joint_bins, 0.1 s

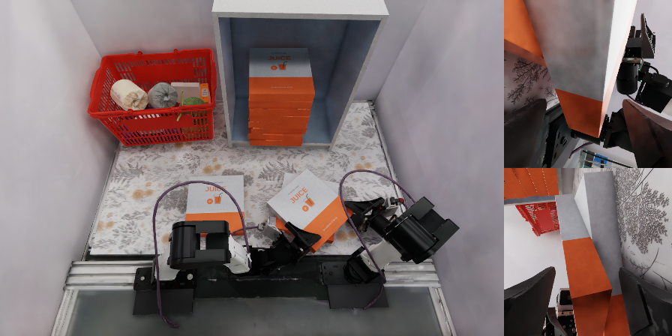R joints -56 88 16 -11 -76 7, 206 -316 53, 82 52 -24, -19 -15 -97, 69. L joints -88 116 41 51 -33 -104, 90 -169 50, 59 -74 -33, 21 -26 94, 85. Camera -168 29 962, 52 -1 -86, -3 -100 0

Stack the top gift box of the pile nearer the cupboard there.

128 128 128 129 128 129 205 128 128 128 128 128 128 255
